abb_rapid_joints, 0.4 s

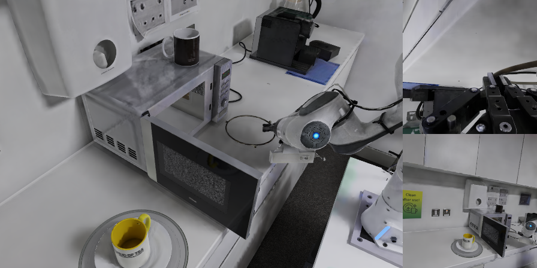R joints -19 -22 33 -160 -72 140 130, 436 -37 76, 46 -67 -58, 83 56 2, 6. Camera 230 820 745, 39 -66 -65, -85 -52 2
MoveAbsJ [-18.7,-21.8,32.6,-159.7,-72.2,139.6,129.6], vmax, fine, tool0;
g_MoveTo 6.5;

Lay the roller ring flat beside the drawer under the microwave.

MoveAbsJ [-23.4,-17.9,32.0,-157.4,-68.1,130.2,132.0], vmax, fine, tool0;
g_MoveTo 0.4;
